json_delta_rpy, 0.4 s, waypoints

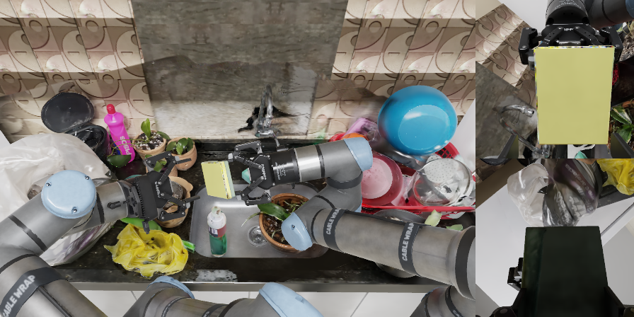R 333 83 389, -6 98 -21, -64 -20 -74, 73. L 346 150 375, 54 -81 -23, -63 -21 -75, 87. Camera -155 46 957, 70 0 -72, 1 -100 0

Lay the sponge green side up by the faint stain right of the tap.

{"right": {"position": {"x": -0.1, "y": 0.0, "z": 0.0}, "grip": 0.38}, "left": {"position": {"x": -4.9, "y": 180.2, "z": 52.0}, "rotation": {"roll": -0.3, "pitch": -2.0, "yaw": 11.8}, "grip": 1.00}}
